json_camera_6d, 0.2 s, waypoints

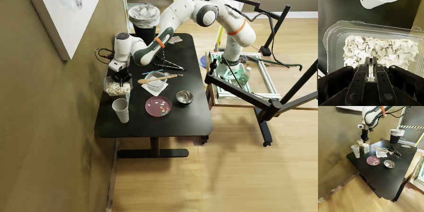R -249 -141 1167, -18 64 75, -95 8 -30, 10. Camera 1037, 0 -60 -80
{"arm": {"position": [-0.249, -0.141, 1.167], "rotation": [0.253, 0.767, -0.590, -0.950, 0.081, -0.302], "gripper": 0.010}}

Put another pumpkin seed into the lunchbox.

{"arm": {"position": [-0.247, -0.141, 1.168], "rotation": [0.251, 0.769, -0.588, -0.950, 0.079, -0.302], "gripper": 0.000}}
